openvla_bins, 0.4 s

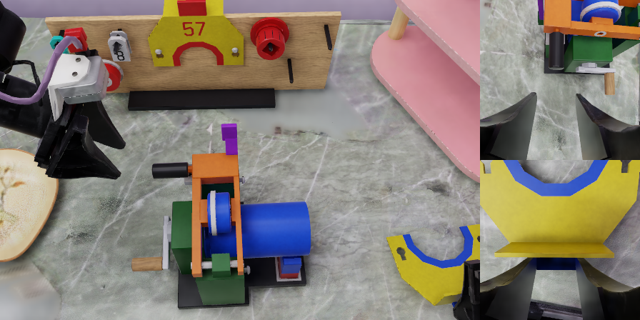R 327 204 638, -12 -4 99, 99 -12 11, 44. L -162 -7 588, 84 29 45, 4 80 -59, 45. Camera 706, -1 -51 -86

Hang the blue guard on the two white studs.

135 122 126 125 129 125 116 128 128 128 128 128 128 134
